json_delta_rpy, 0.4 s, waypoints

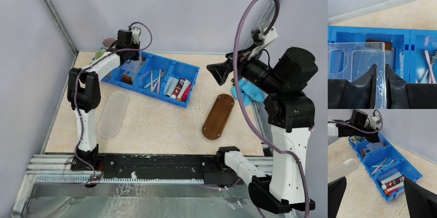R 218 -195 478, 78 62 -7, 62 -79 -5, 85. L 575 128 159, 81 -25 -53, -29 -96 0, 12. Camera -184 -14 874, 49 -1 -87, 1 -100 2

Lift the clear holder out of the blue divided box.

{"right": {"position": {"x": 0.0, "y": 0.0, "z": 0.1}}, "left": {"position": {"x": -13.9, "y": 3.9, "z": 29.4}, "rotation": {"roll": 1.7, "pitch": 5.5, "yaw": 0.1}, "grip": 0.00}}
